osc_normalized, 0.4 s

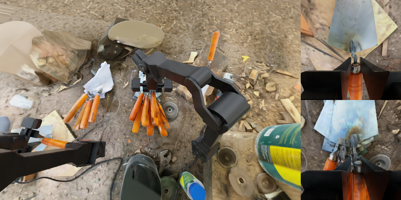R 278 -16 104, -4 -2 -100, -2 -100 2, 15. L 43 485 111, 4 -5 -100, 98 -21 4, 14. Camera 65 15 695, 27 -4 -96, -1 -100 4

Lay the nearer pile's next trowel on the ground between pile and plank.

[0.009, -0.007, 0.064, 0.000, 0.000, 0.000, 1.00, 0.001, 0.017, -0.069, 0.000, 0.000, 0.000, 1.00]
